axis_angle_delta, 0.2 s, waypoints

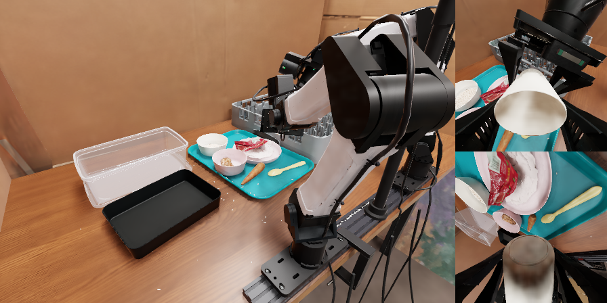R 319 9 159, 4 55 -83, -82 -46 -35, 65. L 293 38 179, 58 -69 -43, -76 -65 0, 73. Camera -173 564 475, 72 -49 -50, -57 -82 -1

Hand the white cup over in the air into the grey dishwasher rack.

right position: 0.0 0.0 0.0; gripper: 2.4
left position: 0.0 0.0 0.0; rotation: -0.22 0.43 -0.88 0.1; gripper: 9.3
